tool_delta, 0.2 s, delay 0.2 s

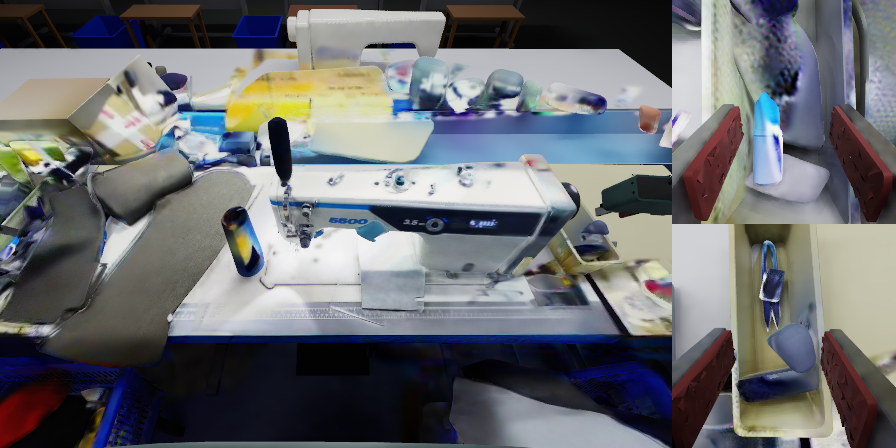R 580 494 446, 3 89 46, 100 1 -8, 38. L -751 562 445, 1 91 42, 100 0 -2, 40. Base. Camera 656, 0 77 64, 100 0 0

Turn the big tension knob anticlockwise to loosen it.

R500500500500500500499 L513582448502509496503
